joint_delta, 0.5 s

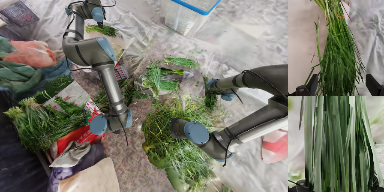R joints -124 -136 -111 -24 90 -37, 383 -720 32, 0 0 -100, 5 -100 0, 88. L joints -73 -145 -38 -63 96 -62, 929 481 387, 37 25 -90, 92 -21 32, 87. Camera 51 9 946, 28 4 -96, 7 -100 -2

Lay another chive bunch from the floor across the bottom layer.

R502492503505501501501 L500500500500500500501
